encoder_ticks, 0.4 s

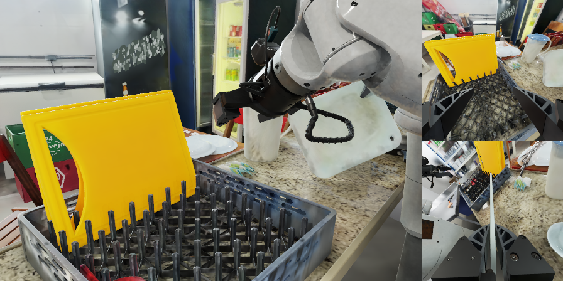R joints -61 48 60 -132 111 32 56, 237 -173 282, 13 76 -64, 69 -53 -50, 5. L joints -8 51 -20 -125 -69 49 -57, 254 411 316, 75 -31 -58, -38 -93 0, 90. Camera -83 866 460, 64 -71 -31, -74 -67 1
1356,2589,2731,541,3307,2415,2681,5,1956,2630,1818,625,1268,2605,1404,90

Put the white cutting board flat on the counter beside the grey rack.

1431,2614,2315,460,3226,2212,2672,0,1956,2630,1818,625,1268,2605,1404,90
